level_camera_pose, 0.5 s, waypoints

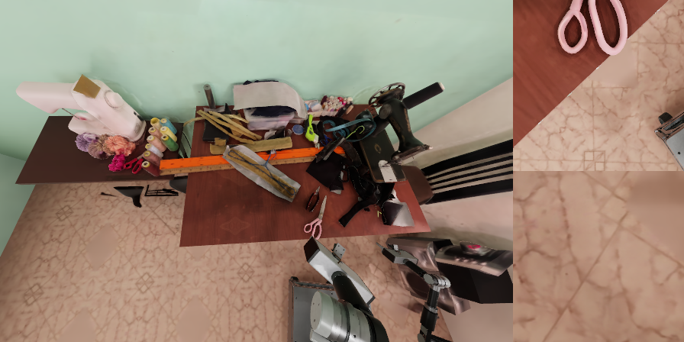R 1009 1149 -129, 6 87 48, 99 -1 -11, 82. L 258 547 -70, 25 92 29, 76 -1 -65, 82. Base. Head 0 19. Camera 715, 5 93 36, 100 -5 0
R752787218506587548599499489082 L564637233525592529576499435082 B500500500 E500500

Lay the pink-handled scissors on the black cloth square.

R752787218507587549599498489082 L564637233526592529576499435082 B524493492
